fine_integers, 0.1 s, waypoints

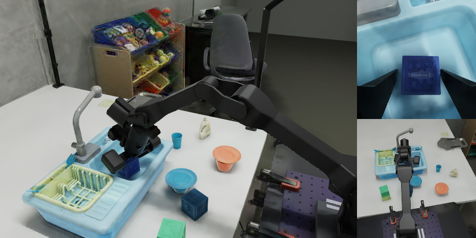R 601 -75 76, 44 -14 -89, -29 -96 0, 75. Camera 174 500 637, 35 -79 -50, -92 -40 0
60128,-7513,7619,29482,-4439,7273,7452

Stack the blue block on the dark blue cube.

60233,-7496,7424,29490,-4531,7306,7546
